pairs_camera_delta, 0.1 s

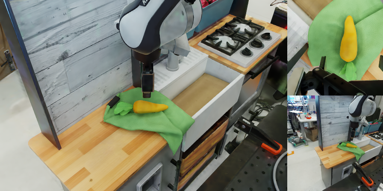R 8 -26 834, 0 72 70, 4 70 -72, 85. Camera 664, 0 -73 -69

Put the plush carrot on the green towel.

position x=+15 y=-1 z=-28 rotation rx=-1.1 ry=+0.2 rz=+0.0 grip=-1
